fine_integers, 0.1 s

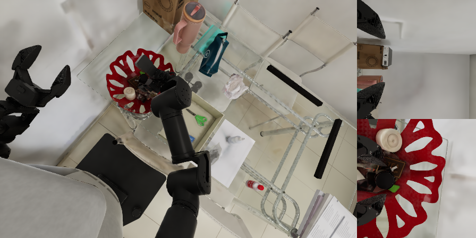R 504 168 80, 11 58 -80, 99 2 15, 62. L 304 313 375, 96 3 29, 2 -100 3, 92. Camera 241 -66 855, 26 -2 -97, 58 -80 17
50395,16835,8011,-18485,-19681,-7491,6215,30373,31297,37520,-18673,-545,-25236,9240

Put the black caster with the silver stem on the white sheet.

50407,17124,6709,-18520,-19663,-7442,6224,30373,31290,37511,-18679,-516,-25239,9240
